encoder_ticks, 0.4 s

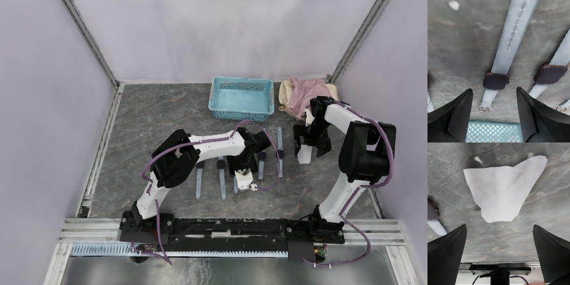R joints -3 111 76 -56 1 1, 313 -321 42, -2 0 -100, -5 -100 0, 86. L joints -57 123 92 -58 -3 110, 265 -32 36, 5 0 -100, -21 98 -2, 57. Camera -128 25 869, 50 6 -87, 6 -100 -3
2016,3307,2908,1408,2060,2055,86,1399,3444,3097,1387,2013,3300,57

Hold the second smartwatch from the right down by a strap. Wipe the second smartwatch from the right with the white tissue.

2016,3307,2908,1408,2060,2055,86,1309,3395,3040,1535,1922,2999,50
